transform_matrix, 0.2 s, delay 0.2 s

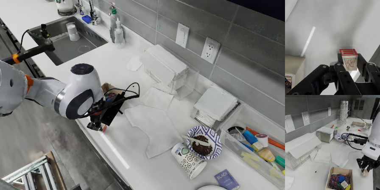R 363 160 44, 0 -1 -100, -85 -52 0, 29. Camera 268 -296 769, 37 53 -76, 82 -57 0
matrix: 0.520 -0.854 0.005 0.363 -0.854 -0.520 -0.012 0.160 0.013 0.002 -1.000 0.044; gripper: 0.029

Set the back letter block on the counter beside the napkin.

matrix: 0.536 -0.844 0.001 0.365 -0.844 -0.536 0.000 0.158 0.000 -0.001 -1.000 0.033; gripper: 0.000
